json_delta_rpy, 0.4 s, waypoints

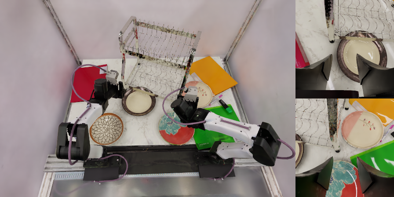R 269 -161 165, 88 -20 -42, -21 -98 3, 54. L 381 212 154, 81 -40 -44, -37 -92 14, 55. Camera -185 47 970, 52 0 -85, -2 -100 -1

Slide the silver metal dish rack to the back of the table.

{"right": {"position": {"x": 7.5, "y": 23.3, "z": -18.8}, "rotation": {"roll": 0.5, "pitch": -4.9, "yaw": -5.4}}, "left": {"position": {"x": 28.3, "y": 14.7, "z": 0.7}, "rotation": {"roll": 4.4, "pitch": -7.6, "yaw": 0.5}, "grip": 0.65}}
